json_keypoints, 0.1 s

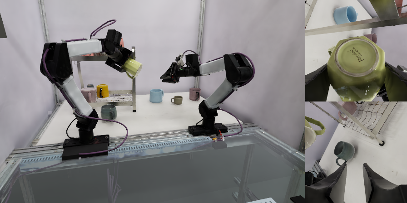R 265 -131 241, 67 72 -15, 46 -57 -68, 27. L 281 79 329, 86 -34 -39, 16 -55 82, 75. Camera -824 188 469, 92 -22 -31, -23 -97 0
{"right": {"points": [184.0, -217.4, 258.8, 254.1, -117.3, 256.9, 275.7, -144.0, 224.9]}, "left": {"points": [178.7, 119.4, 376.2, 289.1, 53.0, 368.0, 273.7, 105.3, 290.0]}}

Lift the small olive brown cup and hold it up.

{"right": {"points": [197.6, -233.3, 237.4, 268.6, -138.8, 205.8, 280.6, -171.0, 172.5]}, "left": {"points": [177.4, 127.6, 423.3, 287.2, 72.0, 419.1, 286.2, 100.5, 372.4]}}
